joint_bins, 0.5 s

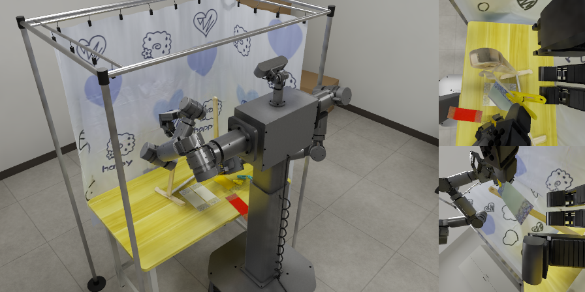R joints -107 105 -133 76 -47 -16 -20, 398 -3 208, 12 79 60, -22 -57 79, 61, tips -59 -57 143, -75 -126 141, -51 -145 140, -6 -90 64. L joints -142 -85 -45 109 9 -99 141, 485 169 411, -30 -16 -94, 81 49 -34, 27, tips -57 90 121, -59 122 118, -36 145 125, -11 105 32. Camera -910 1076 1458, 63 -53 -56, -65 -76 0

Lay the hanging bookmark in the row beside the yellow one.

146 147 150 91 111 152 117 128 128 128 128 128 128 128 128 128 128 128 128 128 128 128 128 128 128 128 128 59 128 128 128 128 128 128 128 128 128 128 128 128
